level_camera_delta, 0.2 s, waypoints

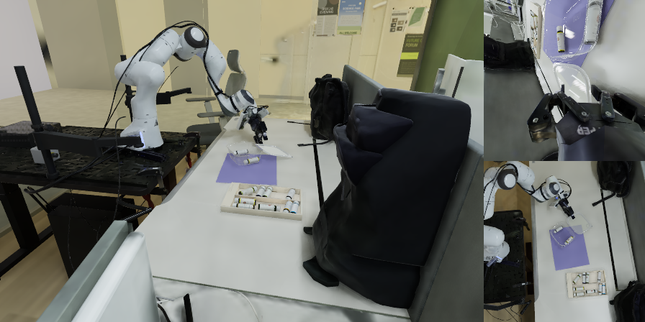R 119 524 1406, 28 55 -78, -21 83 51, 62. Camera 570, 0 41 91, 100 0 0

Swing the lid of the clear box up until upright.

R506482501503504490499
